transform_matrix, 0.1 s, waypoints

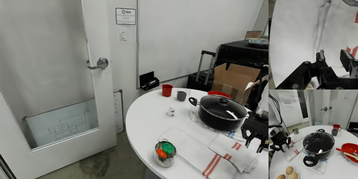R 361 23 72, -4 -1 -100, 99 14 -4, 31. Camera 329 709 587, 72 -52 -46, -59 -81 1
matrix: -0.137 0.990 -0.043 0.361 0.991 0.137 -0.009 0.023 -0.003 -0.044 -0.999 0.072; gripper: 0.031

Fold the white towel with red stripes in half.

matrix: -0.135 0.988 -0.069 0.375 0.991 0.135 -0.012 0.025 -0.002 -0.070 -0.998 0.142; gripper: 0.030
